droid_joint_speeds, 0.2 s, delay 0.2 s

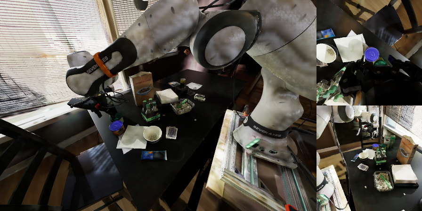R joints 34 58 -10 -60 10 119 91, 691 371 161, 2 2 -100, 91 41 3, 88. Camera 193 497 541, 50 -63 -59, -80 -60 -4

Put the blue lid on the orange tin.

[-0.01, 0.01, 0.01, 0.00, 0.01, 0.01, 0.00, 0.00]
